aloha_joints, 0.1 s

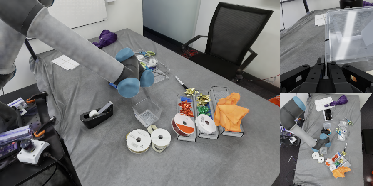R joints -213 -44 87 -71 -54 -152, 539 -16 68, -27 89 -36, 96 22 -17, 3. Camera 286 -715 599, 40 62 -68, 82 -57 -4
[-3.720, -0.763, 1.522, -1.233, -0.934, -2.658, 0.03]

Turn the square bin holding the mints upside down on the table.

[-3.715, -0.765, 1.550, -1.179, -0.922, -2.701, 0.00]
